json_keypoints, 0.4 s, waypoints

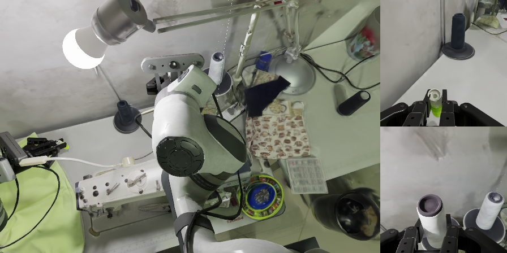R 593 -82 295, 81 -14 -57, -17 -99 0, 34. L 601 355 14, 42 -73 -53, -86 -50 0, 18. Camera 226 -30 831, 37 -9 -93, -25 -97 0
{"right": {"points": [496.1, -65.6, 364.2, 597.4, -55.3, 295.2, 588.3, -108.8, 295.2]}, "left": {"points": [550.2, 443.4, 77.6, 584.5, 345.9, 13.7, 617.3, 365.0, 13.6]}}

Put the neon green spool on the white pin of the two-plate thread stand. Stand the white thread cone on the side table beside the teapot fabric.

{"right": {"points": [388.8, -63.0, 382.7, 487.5, -70.1, 314.1, 484.1, -89.8, 314.1]}, "left": {"points": [551.5, 488.9, 135.0, 593.0, 395.6, 71.0, 610.7, 405.8, 70.9]}}
